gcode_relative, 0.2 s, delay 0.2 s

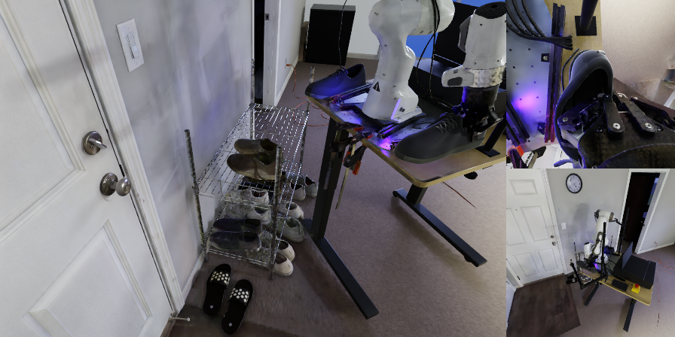R -35 317 112, -21 16 -97, 7 99 15, 7. Camera 827 752 570, -29 -73 -62, -93 37 0

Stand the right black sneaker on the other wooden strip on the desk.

G91 G1 X-0.6 Y-0.1 Z0.0 A0.0 B0.0 C0.0 S0.0
